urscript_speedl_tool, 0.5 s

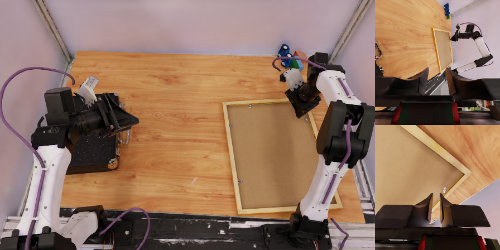R 396 888 582, -8 97 24, 82 -7 57, 20. L -175 697 430, 70 43 57, 61 -78 -15, 51. Camera 950, -1 86 52, 100 2 0

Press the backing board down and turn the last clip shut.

speedl(in_tool([0.007, 0.039, 0.014, -0.04, -0.01, 0.17]), a=5) # right
rq_move(199) # right
speedl(in_tool([0.000, 0.000, 0.000, 0.00, 0.00, 0.00]), a=5) # left
rq_move(114) # left
